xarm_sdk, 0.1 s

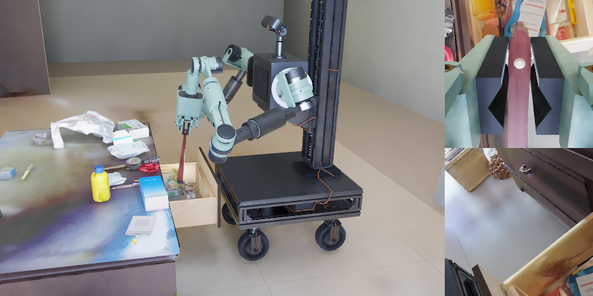R 459 -43 620, 28 88 -39, 80 -44 -41, 72. L 504 206 684, 5 -49 -87, -98 15 -14, 11. Base. Head 0 52. Camera 734 1929 1241, -20 -92 -34, -98 22 0
right.set_servo_cartesian([458.8, -43.0, 619.6, -133.5, -55.1, 20.4])
right.set_gripper_position(807)
left.set_servo_cartesian([503.9, 206.4, 684.4, -170.7, -27.9, -102.9])
left.set_gripper_position(126)
base.move(0.0, 0.0, 0.0)
head.move(0.0, 52.0)

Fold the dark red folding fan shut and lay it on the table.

right.set_servo_cartesian([453.4, -63.5, 596.9, -137.2, -45.5, 17.7])
right.set_gripper_position(834)
left.set_servo_cartesian([515.8, 221.4, 688.3, -170.9, -15.2, -104.1])
left.set_gripper_position(0)
head.move(0.0, 51.9)
